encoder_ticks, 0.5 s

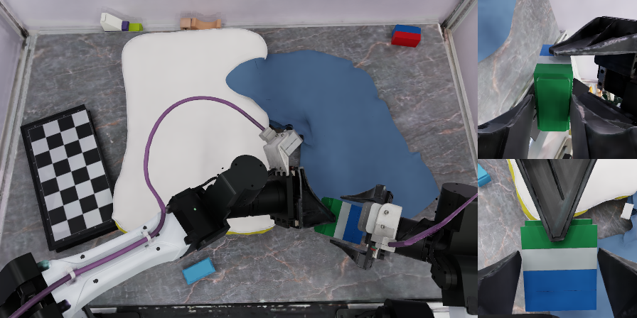R joints -6 45 44 -53 -62 -63, 184 -184 202, 36 85 -37, 93 -30 22, 75. L joints -56 98 67 9 24 -59, 196 -156 206, 14 -93 -33, -31 -36 88, 31. Camera 57 -14 884, 34 1 -94, -2 -100 -1
1984,2554,2551,1444,1340,1326,75,1410,3159,2805,2155,2318,1374,31

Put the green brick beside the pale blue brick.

1984,2554,2551,1443,1339,1326,24,1411,3159,2805,2153,2317,1373,0
